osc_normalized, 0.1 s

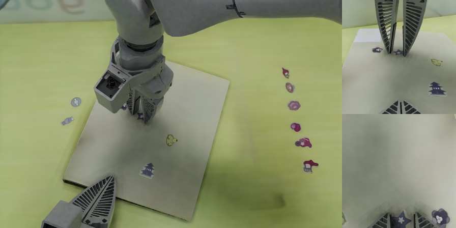R 506 85 33, 5 5 -100, 64 77 7, 24. L 362 147 28, 83 -37 -42, -41 -91 0, 0. Camera 34 55 817, 51 -3 -86, -6 -100 0

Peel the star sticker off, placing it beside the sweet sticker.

[0.000, -0.001, 0.024, 0.000, 0.000, 0.000, 0.66, 0.000, 0.000, 0.000, 0.000, 0.000, 0.000, 1.00]
